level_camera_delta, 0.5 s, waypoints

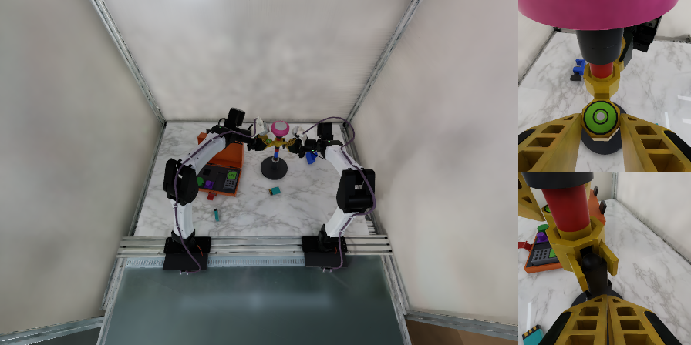R 149 767 592, -86 40 31, 35 1 94, 0. L 53 723 578, 87 47 14, 15 0 -99, 32. Camera 969, 2 87 50, 100 -2 0

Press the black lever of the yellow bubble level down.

R499500495501500499500 L500500500500500500468
